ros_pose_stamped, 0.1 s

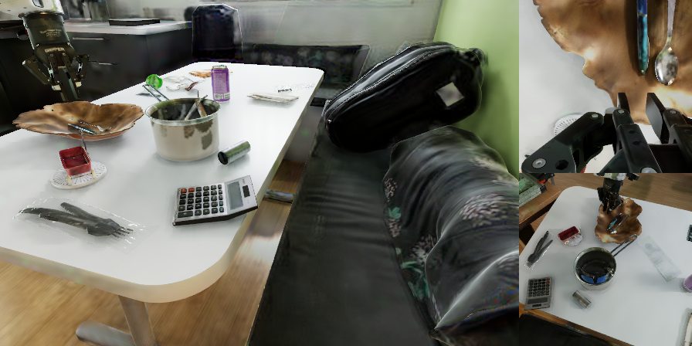R 525 297 125, -2 -22 -98, 100 -2 -2, 24. Camera 272 -516 323, 66 56 -50, 64 -76 0
pose: {position: {x: 0.5248, y: 0.2966, z: 0.1251}, orientation: {x: 0.708, y: 0.697, z: -0.086, w: 0.070}}
gripper: {position: 0.0239}

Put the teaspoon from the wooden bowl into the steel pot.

pose: {position: {x: 0.5594, y: 0.3522, z: 0.0952}, orientation: {x: 0.667, y: 0.718, z: -0.093, w: 0.177}}
gripper: {position: 0.0233}
